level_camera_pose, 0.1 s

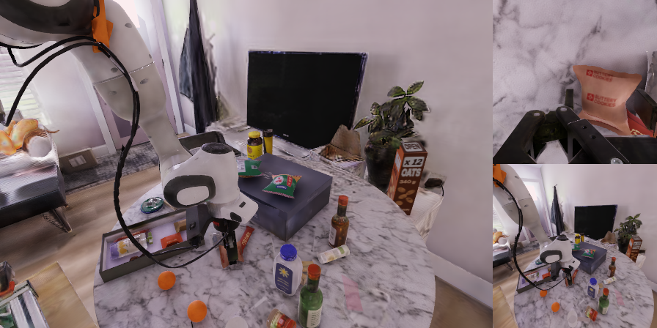R -81 565 504, 0 100 0, -22 0 98, 63. Camera 588, -3 47 88, 100 6 0
R480641376500600500478500598063

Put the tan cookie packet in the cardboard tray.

R480641376500600500478500598059
